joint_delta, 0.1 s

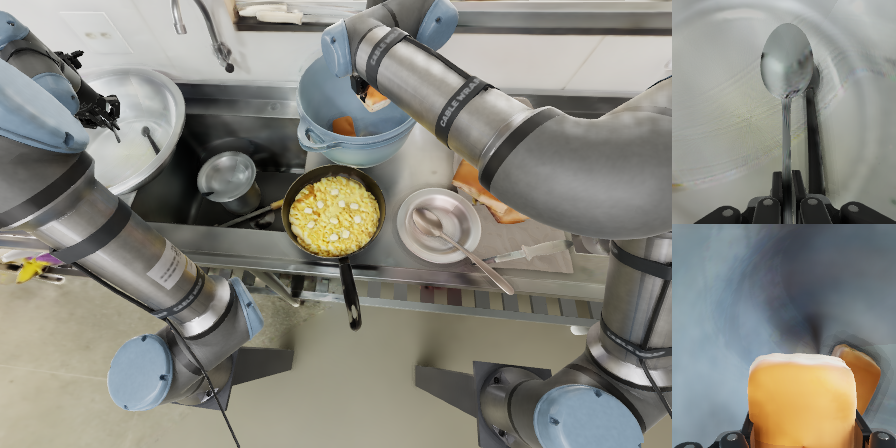R joints -54 -128 -63 -74 90 177, 698 1 181, 7 6 -100, -63 77 0, 60. L joints -46 -113 -95 -50 90 5, 575 716 149, 16 14 -98, 62 -78 -1, 9. Camera 66 -3 763, 39 10 -91, 11 -99 -6

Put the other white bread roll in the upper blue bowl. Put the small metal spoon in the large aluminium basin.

R493453437608500492499 L504423469606497482491
